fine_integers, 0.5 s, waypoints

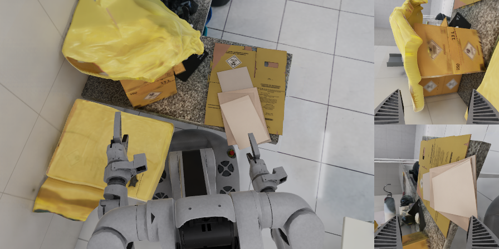R 308 -251 140, 90 6 -43, -43 -2 -90, 119. L 367 255 359, 94 0 -35, -35 -2 -94, 119. Camera -46 30 1442, 34 -1 -94, -9 -100 -2
30843,-25109,14018,-15661,14698,-9242,11909,36719,25504,35941,-14808,14624,-10297,11903

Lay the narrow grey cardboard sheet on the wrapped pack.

31070,-26268,4803,-13696,13942,-11014,11909,36719,25504,35941,-14808,14624,-10297,11903
